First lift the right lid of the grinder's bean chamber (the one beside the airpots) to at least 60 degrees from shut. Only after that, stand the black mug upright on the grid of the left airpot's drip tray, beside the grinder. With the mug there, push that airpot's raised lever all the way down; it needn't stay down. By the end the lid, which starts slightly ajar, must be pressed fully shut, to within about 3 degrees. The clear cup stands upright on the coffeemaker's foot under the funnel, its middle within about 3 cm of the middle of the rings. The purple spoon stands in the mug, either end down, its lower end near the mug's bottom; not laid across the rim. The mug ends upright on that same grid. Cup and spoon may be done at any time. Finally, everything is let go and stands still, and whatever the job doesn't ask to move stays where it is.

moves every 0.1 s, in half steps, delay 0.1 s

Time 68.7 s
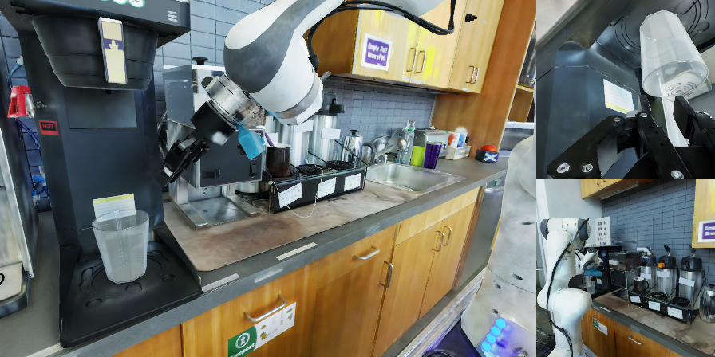C516 R449539375435576496493488401029e589443355

done
